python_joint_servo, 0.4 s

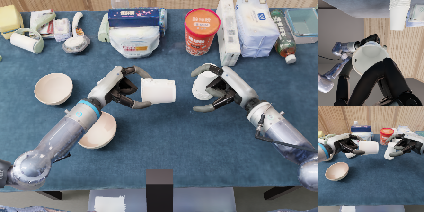R joints 27 -84 10 -104 -77 62 17, 343 -91 165, 0 100 0, 100 0 0, 88, tips -33 69 139, -34 150 136, -35 79 81, -47 80 67, -56 85 47. L joints -21 -96 -22 -111 63 52 10, 342 34 167, 0 -100 -2, 100 0 0, 63, tips 27 83 129, 41 141 136, 33 87 75, 49 84 63, 61 85 46. Camera -1 0 701, 49 1 -87, 0 -100 -1
right.servo_j([0.464, -1.467, 0.171, -1.822, -1.344, 1.078, 0.299])
right.gripper.move(0.088)
right.move_thumb(-0.033, 0.069, 0.139)
right.move_index(-0.034, 0.150, 0.136)
right.move_middle(-0.035, 0.079, 0.081)
right.move_ring(-0.047, 0.080, 0.067)
right.move_little(-0.056, 0.085, 0.047)
left.servo_j([-0.369, -1.683, -0.381, -1.938, 1.092, 0.914, 0.176])
left.gripper.move(0.063)
left.move_thumb(0.027, 0.083, 0.129)
left.move_index(0.041, 0.141, 0.136)
left.move_middle(0.033, 0.087, 0.075)
left.move_ring(0.049, 0.084, 0.063)
left.move_little(0.061, 0.085, 0.046)

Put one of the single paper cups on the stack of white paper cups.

right.gripper.move(0.087)
left.servo_j([-0.359, -1.714, -0.378, -1.922, 1.114, 0.920, 0.160])
left.gripper.move(0.050)
left.move_thumb(0.027, 0.082, 0.130)
